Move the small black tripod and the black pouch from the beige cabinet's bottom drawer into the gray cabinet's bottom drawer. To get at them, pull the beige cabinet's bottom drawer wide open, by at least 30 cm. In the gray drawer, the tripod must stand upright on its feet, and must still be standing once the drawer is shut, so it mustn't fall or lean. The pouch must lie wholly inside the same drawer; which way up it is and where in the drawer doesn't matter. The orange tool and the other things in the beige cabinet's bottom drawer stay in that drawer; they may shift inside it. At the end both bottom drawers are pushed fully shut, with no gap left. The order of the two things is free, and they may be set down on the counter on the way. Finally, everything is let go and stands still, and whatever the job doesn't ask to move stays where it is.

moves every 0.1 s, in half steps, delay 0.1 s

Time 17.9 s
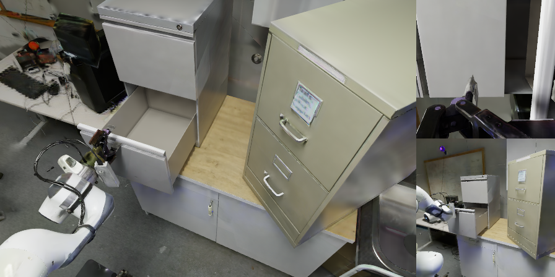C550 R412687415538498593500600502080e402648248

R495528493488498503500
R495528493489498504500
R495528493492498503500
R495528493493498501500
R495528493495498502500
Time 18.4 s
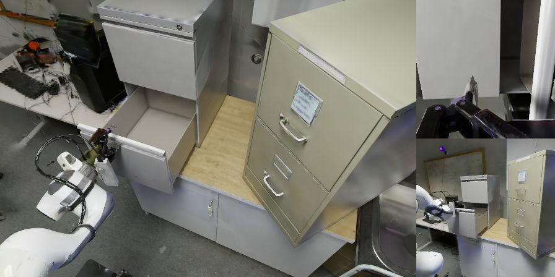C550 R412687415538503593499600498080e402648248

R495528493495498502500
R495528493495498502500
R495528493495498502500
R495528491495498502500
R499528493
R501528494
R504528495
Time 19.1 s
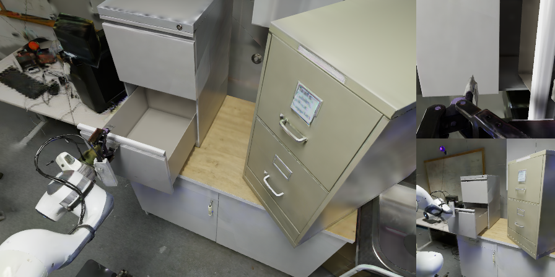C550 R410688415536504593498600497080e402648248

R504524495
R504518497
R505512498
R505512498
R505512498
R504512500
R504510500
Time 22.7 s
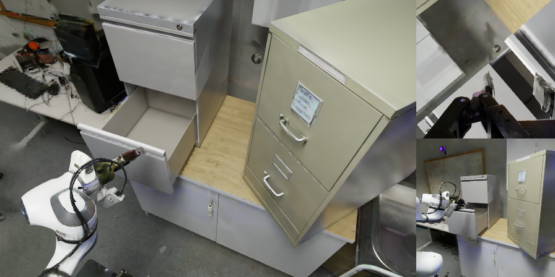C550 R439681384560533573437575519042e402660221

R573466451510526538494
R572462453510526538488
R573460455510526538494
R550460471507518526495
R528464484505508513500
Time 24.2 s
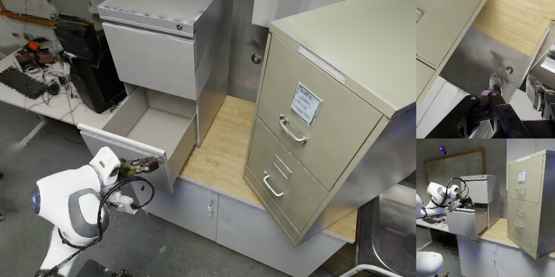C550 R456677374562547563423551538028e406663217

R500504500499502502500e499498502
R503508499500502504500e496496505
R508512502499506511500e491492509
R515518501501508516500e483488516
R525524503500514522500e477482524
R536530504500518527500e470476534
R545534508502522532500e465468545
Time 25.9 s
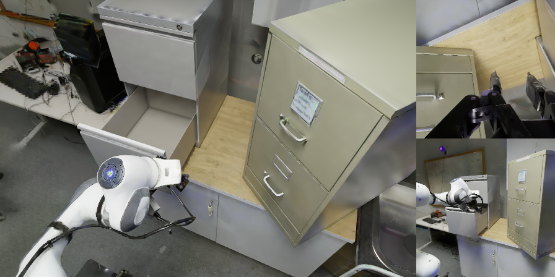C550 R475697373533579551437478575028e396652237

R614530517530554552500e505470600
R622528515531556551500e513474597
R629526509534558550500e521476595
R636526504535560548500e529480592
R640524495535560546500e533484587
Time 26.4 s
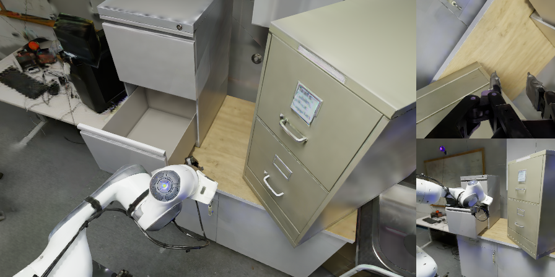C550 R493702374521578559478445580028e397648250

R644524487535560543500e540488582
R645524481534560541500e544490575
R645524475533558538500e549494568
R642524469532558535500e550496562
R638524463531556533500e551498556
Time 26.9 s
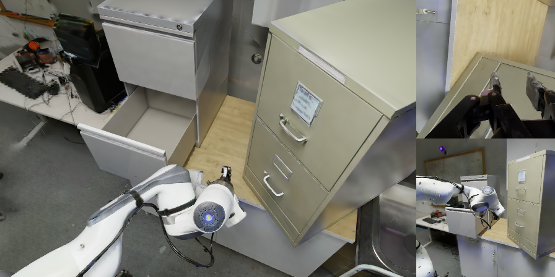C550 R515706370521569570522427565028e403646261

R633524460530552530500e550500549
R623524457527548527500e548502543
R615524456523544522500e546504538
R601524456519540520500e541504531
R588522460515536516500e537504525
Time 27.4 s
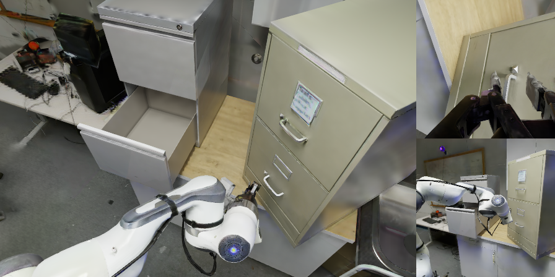C550 R533709363528559576549424542028e409646267

R572518466512530512500e531504519
R557514474507524508500e523504516
R544512479504518506500e516502512
R536510482500514504500
R530510484498512504500
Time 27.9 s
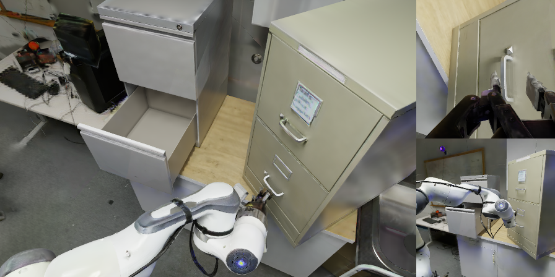C550 R539710360531556577556424533028e412647269

R527510486498512504500
R525512485498512504500
R525512485498512504500
R522510486498510504500
R515508492499508502500
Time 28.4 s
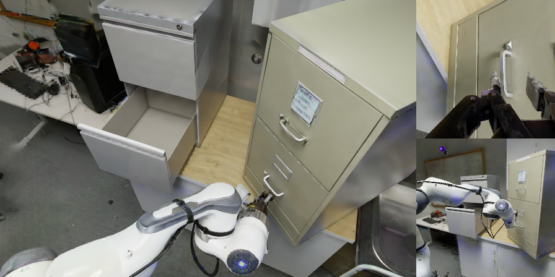C550 R541711359533557575557424532028e413647269

R508504497
hold
hold
hold
hold
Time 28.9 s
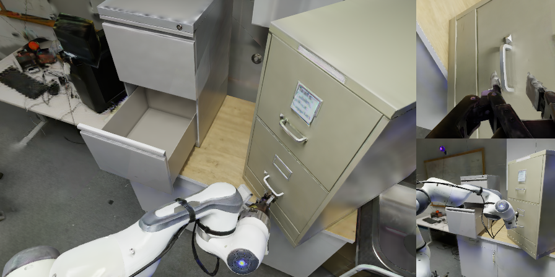C550 R542712359535557574558425530028e414647270

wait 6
R506508512488508501500
R514518527475518501500
R519526543463526502500
R522532555461530503500
R528536560461530503500
R535538557461532503500
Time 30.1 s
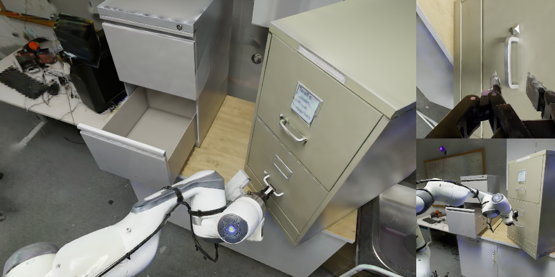C550 R544715364544571555564433537028e416648274

R540540550461532503495
R543536545463532502495
R535530533473524505500
R532528522482516505500
R531528513487510505500
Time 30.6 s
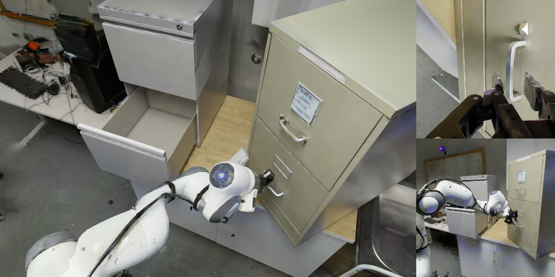C550 R548720373551579533570439538023e423650280

R525524503488506506500
R520526501491504505500
R517526502491502505500
R515526501492502503500
R515526501492502503500
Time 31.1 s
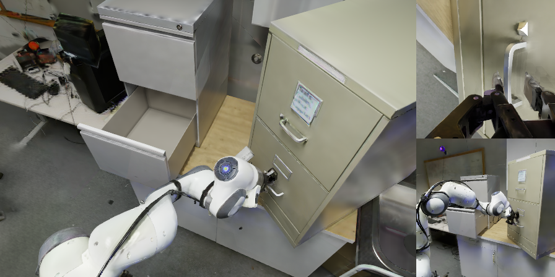C550 R552723375551581530571441538023e428652283

R515526501494502504500
R515526501494502504500
R515522501495502502500
R512518497495500502500
R511512496
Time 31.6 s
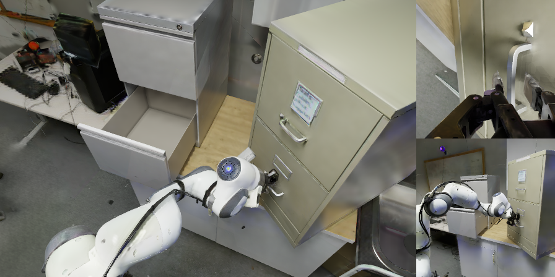C550 R553726375550581529572442538023e430653284

R509508495
R509508495
R507508495
R506508496
R503506499
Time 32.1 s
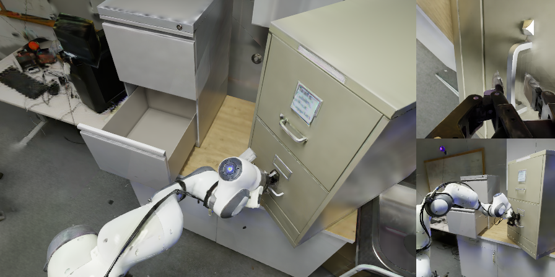C550 R554727375551581528572442538023e430653284

R500504500
hold
hold
hold
hold
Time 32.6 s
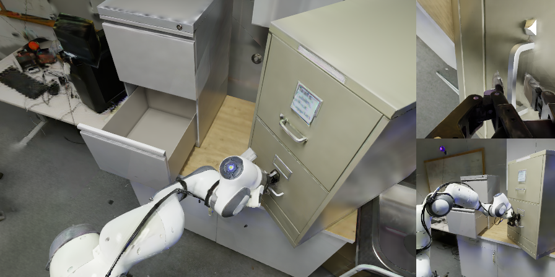C550 R554727375550582527572443539023e431654285

hold
hold
R499500497500500500476
R499500497500500500476
R499500497500500500479
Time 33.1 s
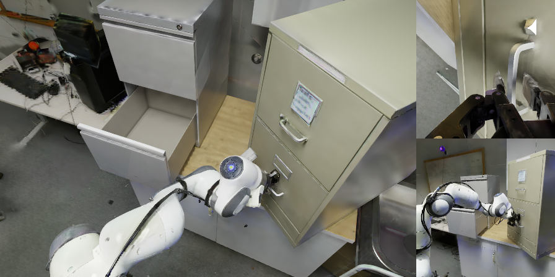C550 R554727375550582527573443539016e431654285

R500496500501500498488
R500496500501500498488
R500496500501500498488
hold
hold
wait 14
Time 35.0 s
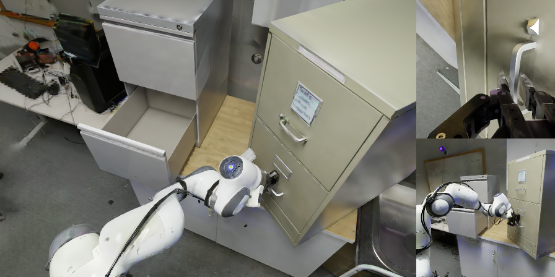C550 R554728375550582527572443539011e431653285

hold
R490498493
R479498488
R456498476
R433498463
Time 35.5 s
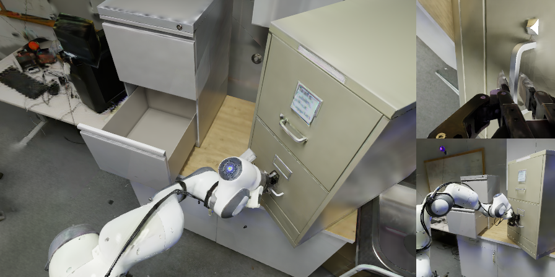C550 R554728375551581528572442539011e430653284

R407498448496502503490
R384498437493504505490
R376498431490504506490
R367498427488506506490
R365498426488506506490
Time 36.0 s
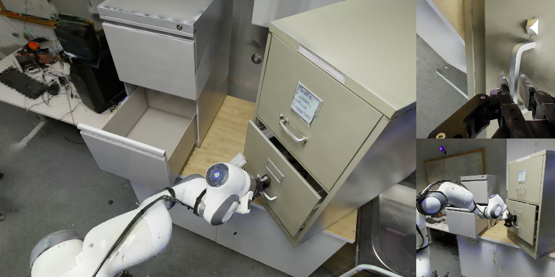C550 R545728370553580527571441538012e423650280

R367498427488506506490
R365498426488506506490
R365498426488506506490
R368498425488506506490
R368498425487508505490
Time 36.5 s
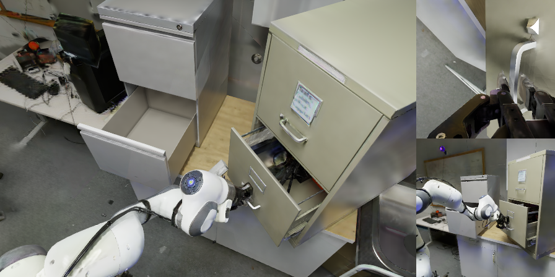C550 R527727361554581524571441538011e407647270

R368498425487508505490
R369498426485508504490
R369498426485508504490
R369498426485508504490
R373498427485508504490
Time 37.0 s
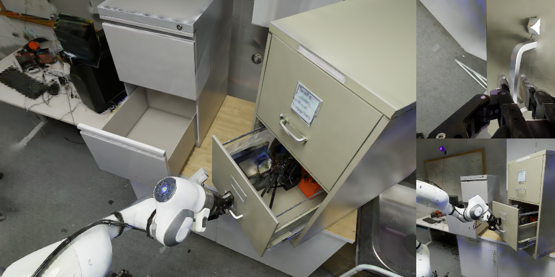C550 R510727352554582520572443539011e392647260

R373498427486508502490
R373498427486508502490
R375498428486508502490
R380498431488508503490
R389498435489506504490
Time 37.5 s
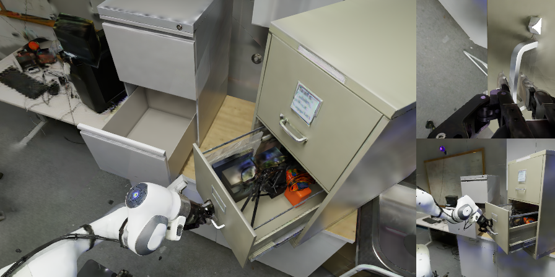C550 R496727344555582515573444539011e378652252

R402498441489506504490
R418498449491504505490
R430498457491504505490
R439498461491504505490
R448498466491504505490
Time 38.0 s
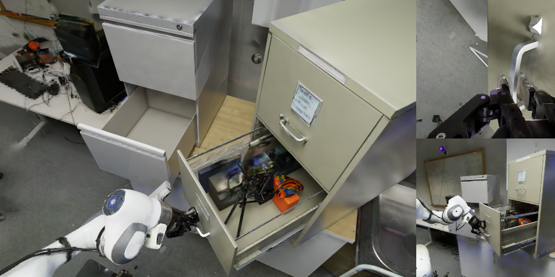C550 R483727338555582513573444539011e367659242

R451498468491504505490
R455498469491504505490
R455498469493504505490
R455498469493504505490
R458498471493504505490
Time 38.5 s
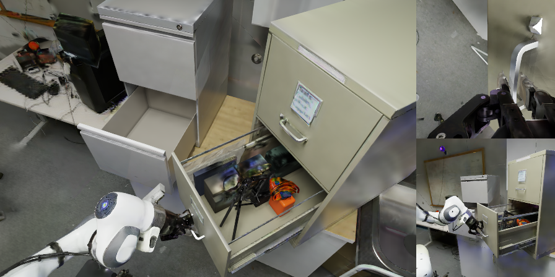C550 R480727336556582513573444539011e364661239

R464498474493504505490
R469498476493504505490
R473498478493504505490
R476498480493504505490
R476498480491504505490
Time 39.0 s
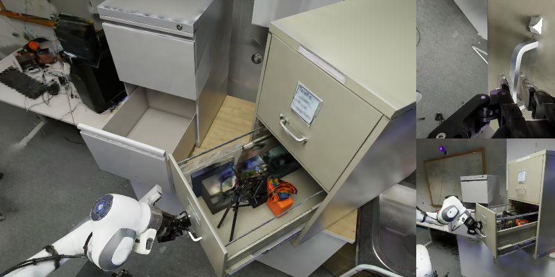C550 R478727335556582513573444539011e362663237

R476498480491504505490
R476498480491504505490
R476498480491504505490
R476498480491504505490
R476498480491504505490
R476498480491504505490
R476498480491504505490
R478498481491504505490
R489500490491504505514
R500500500491504505513
R496496498491504505515
R495496496493504505508
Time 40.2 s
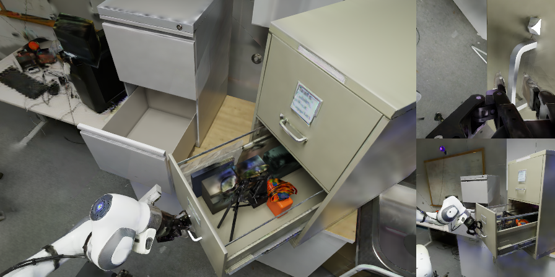C550 R478726335556582513572444540025e362664236

R483480489492504507500
R469464485492504507500
R465442481488492512500
R463428480484478515500
R467418477481464517500
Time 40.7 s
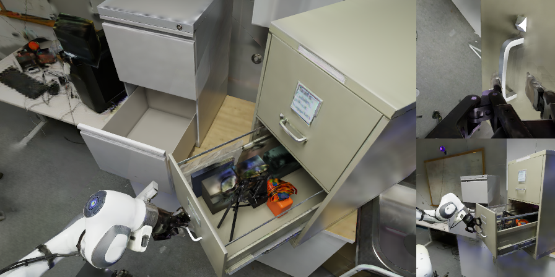C550 R476719334557581513571443541027e361665234

R472414475481454522500
R476416477480448524500
R476416480477446524500
R477416484477446524500
R476416486476444526500
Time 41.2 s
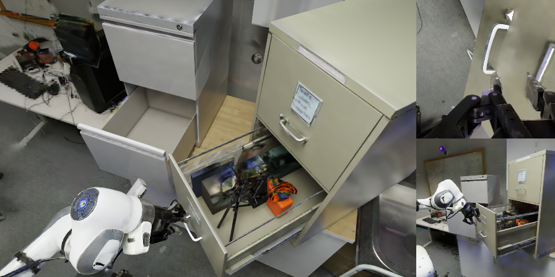C550 R474699329547585522557452567027e366667226

R476414490474444525500
R478414494474442525500
R484408501473444523500
R488402507472444522500
R498388519470444516510
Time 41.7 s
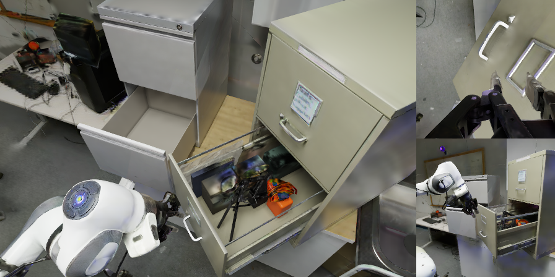C550 R472681325534590526534463586027e376663225

R506376529467444513510
R520376545465444508516
R531380555464446505508
R557420570466446501512
R581454580465448499505
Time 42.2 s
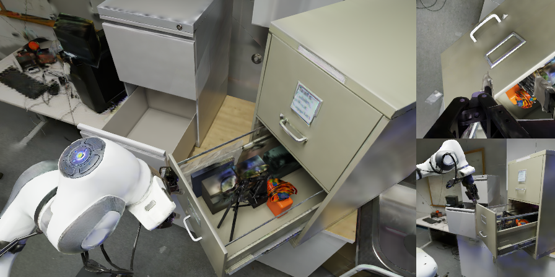C550 R476658329530593523504475597047e388654235

R606500585467450495507
R619528589468450493500
R628542593473450491505
R631544597477450489500
R631546597477450487505
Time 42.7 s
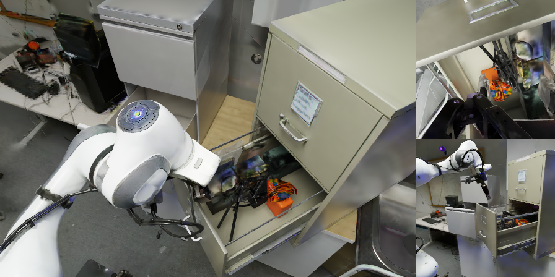C550 R496660342531593519477488596055e400648250

R631544597477448487500
R589532574481462493500
R550520553487476500500
R515508538492486503500
R496500527496490505500
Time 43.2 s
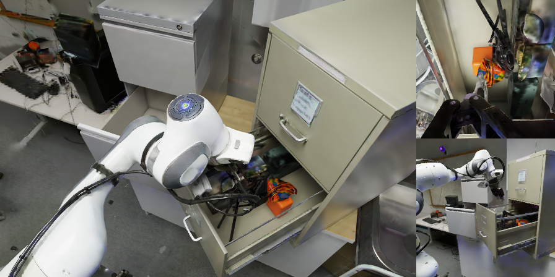C550 R516667353536592517456500590060e409646264

R491500522497490505500
R490504520497492507500
R492510516497494507500
R495512511495498506500
R496510505496498505500
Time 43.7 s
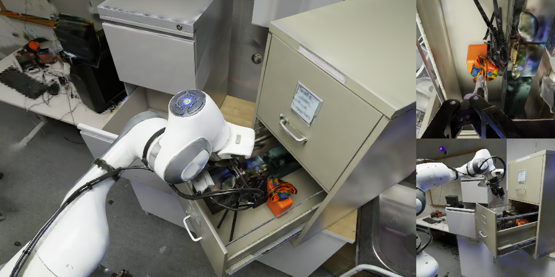C550 R515666355534592518453500588060e410647266

R498504499
R497500496
R498496495
R498498495
R498500495
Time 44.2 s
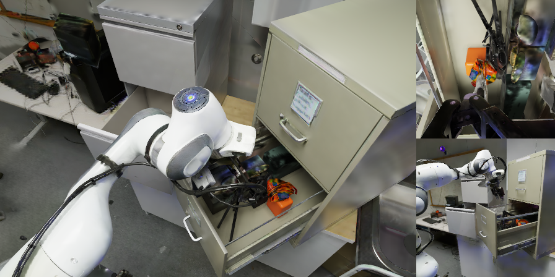C550 R515667356533593517452501588060e411647268

R500502496
R500502496
R497502496
R497502496
hold
R506530505
R516556512
R516556512
R526570519503498499500
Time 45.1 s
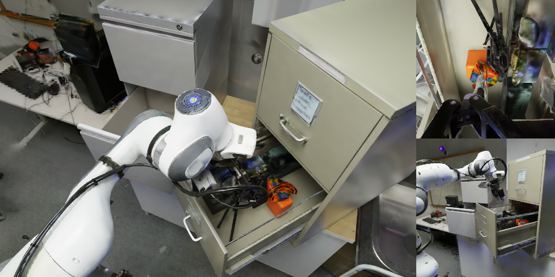C550 R516671356532593516453501588060e412647268

R531576524
R528564520
R528562520502498496500
R527556522503496495500
R522542519504498495500
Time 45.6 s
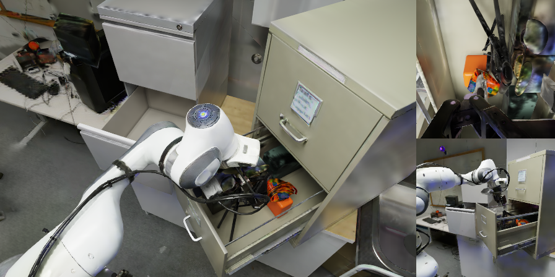C550 R519682357531594516452501588060e412647268

R521540517
R521538517
R519536516
R517528515
R515524514
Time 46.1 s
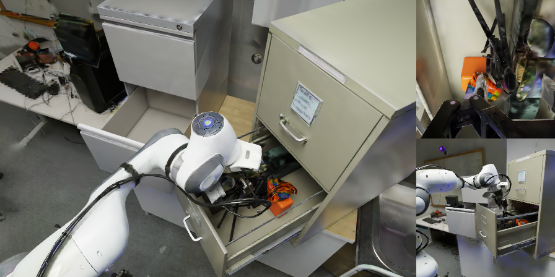C550 R521689359531594517452500588060e413647269

R515522514
R515522514
R517524515
R517526515
R517522515
